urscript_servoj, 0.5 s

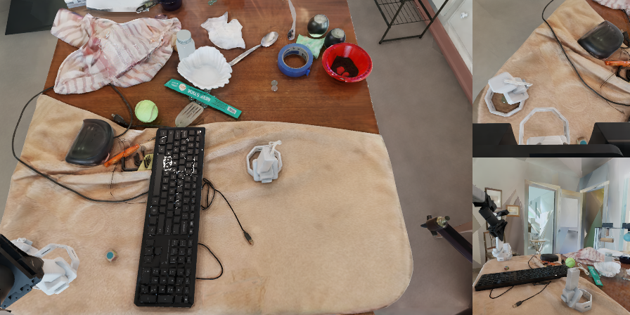R joints 53 114 105 -50 26 28, 325 338 173, 63 10 -77, 27 -96 9, 24. Camera 155 -3 767, 38 -14 -91, -35 -94 0
servoj([0.9261, 1.9843, 1.8291, -0.8714, 0.4598, 0.4892])
rq_move(172)

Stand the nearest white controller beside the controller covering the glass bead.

servoj([0.9003, 2.0445, 1.7540, -0.7262, 0.4470, 0.4669])
rq_move(255)
